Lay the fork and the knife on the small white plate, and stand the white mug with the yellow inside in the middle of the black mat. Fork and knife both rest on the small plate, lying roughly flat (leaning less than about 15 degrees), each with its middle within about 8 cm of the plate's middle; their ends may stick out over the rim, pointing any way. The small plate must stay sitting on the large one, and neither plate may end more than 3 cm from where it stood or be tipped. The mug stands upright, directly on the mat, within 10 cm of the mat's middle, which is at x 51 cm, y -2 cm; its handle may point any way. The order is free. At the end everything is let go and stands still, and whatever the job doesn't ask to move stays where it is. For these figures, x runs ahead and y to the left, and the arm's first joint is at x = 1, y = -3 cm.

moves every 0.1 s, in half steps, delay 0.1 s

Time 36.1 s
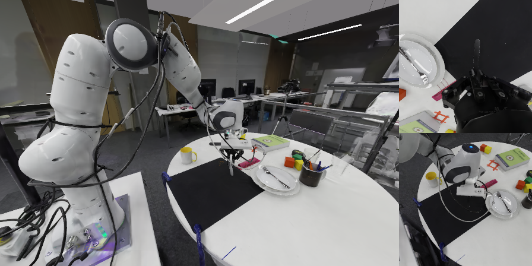C521 R545609405501600501401501511014e456479361

R583524485498480502490
R595522482496476502490
R577522485496482500490
R581526483496482500490
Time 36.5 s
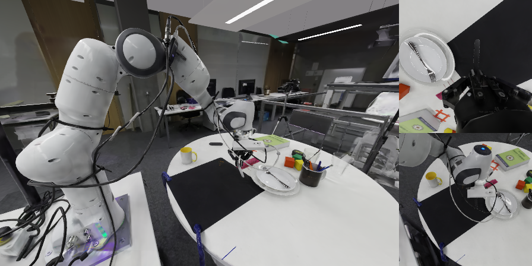C521 R556608402501600502400501501014e461484360

R585526483496480500490
R597526480496476500490
R577526483496482500490
R581528481496480500490
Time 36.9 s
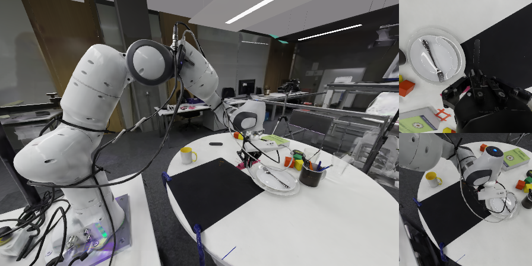C521 R567609399501600502400501492014e467490359

R587528481496478500490
R599526480496476500490
R579528483496482500490
R583536483496480500490
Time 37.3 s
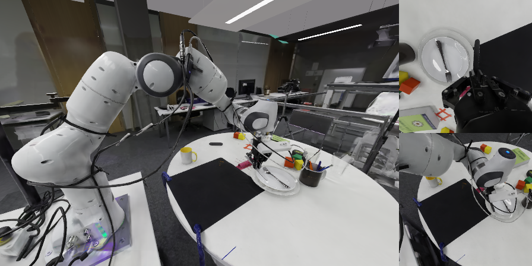C521 R578608396500600502402501482014e473498358

R585544483496478500490
R589546483496476500490
R573544486496482500490
R558558491496488500490
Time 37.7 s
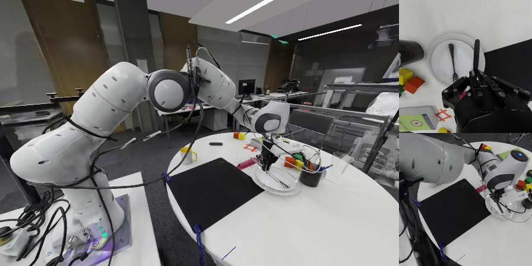C521 R588610393500600502404501473014e478507357

R544564493494492500490
R536566498494494498490
R528560498494496498490
R520556499494496498490
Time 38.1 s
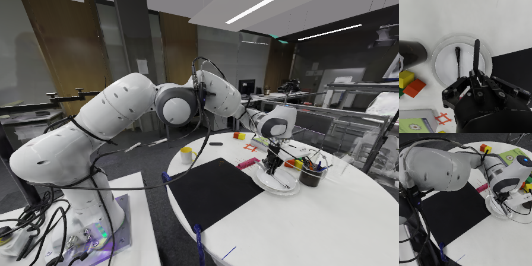C521 R592615393500600503404501471014e481515357

R514550499494496500490
R508546500494496500490
R506544500494498500490
R506542500494498500490
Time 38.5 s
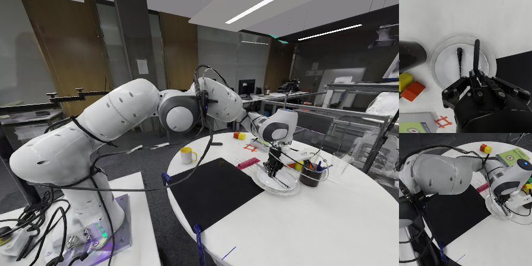C521 R593619393500600503404500471014e483520358

R504542498494498498490
R502544500494498498490
R502538500494498498490
R504534500494498498490
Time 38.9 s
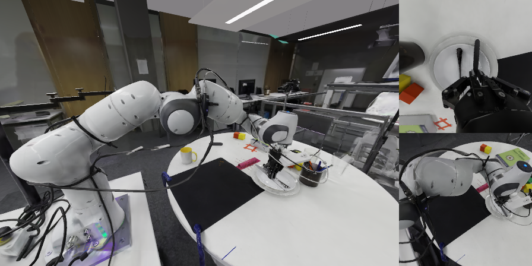C521 R593621393499600503404500471014e483521358

R506530500494498498490
R506528500494498498490
R504528500494496498490
R502530500494496498490
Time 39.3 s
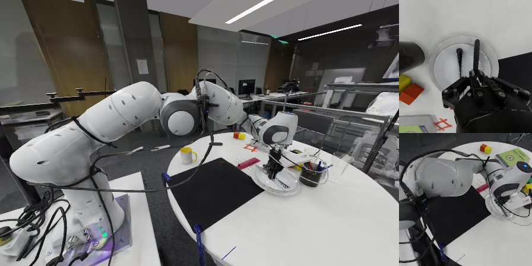C521 R593622392499600502404500471014e483522358

R500526500
R502518502
R504508504
R504502502
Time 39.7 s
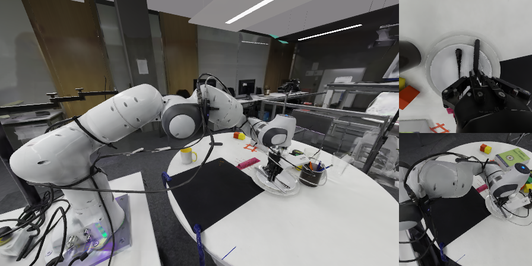C521 R593625393499600500405499469014e484524358

hold
hold
hold
R502500498500502498521
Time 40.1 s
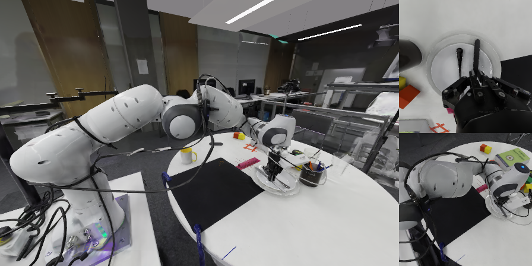C521 R593625393500600500405500469014e484524358

R502500498500502498521
R502498498500502498520
R498498498500502500511
R496472500
